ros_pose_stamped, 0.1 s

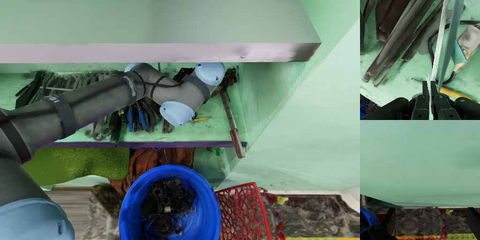R 371 -529 428, 48 2 -87, 2 -100 -1, 88. L 562 -19 92, 21 15 -97, 57 -82 -1, 3. Camera 148 2 756, 48 1 -87, 4 -100 0
right_pose: {position: {x: 0.3708, y: -0.5290, z: 0.4278}, orientation: {x: -0.968, y: -0.007, z: -0.250, w: 0.009}}
right_gripper: {position: 0.0876}
left_pose: {position: {x: 0.5615, y: -0.0187, z: 0.0916}, orientation: {x: -0.947, y: -0.295, z: -0.124, w: 0.041}}
left_gripper: {position: 0.0034}

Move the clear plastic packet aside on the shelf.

left_pose: {position: {x: 0.5626, y: -0.0194, z: 0.0943}, orientation: {x: -0.947, y: -0.295, z: -0.125, w: 0.040}}
left_gripper: {position: 0.0003}
